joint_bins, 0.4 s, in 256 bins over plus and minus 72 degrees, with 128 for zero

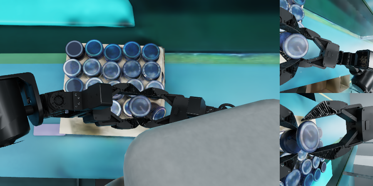R joints 13 -35 35 -125 -5 17 33, 252 76 196, 22 90 -37, 97 -24 0, 58. L joints 85 99 49 -142 46 15 -15, 241 64 249, 8 -78 -62, -100 -10 0, 61. Camera 140 66 948, 19 0 -98, 0 -100 0

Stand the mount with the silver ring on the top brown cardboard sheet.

128 128 128 128 128 128 128 111 128 127 128 125 128 130 129 110
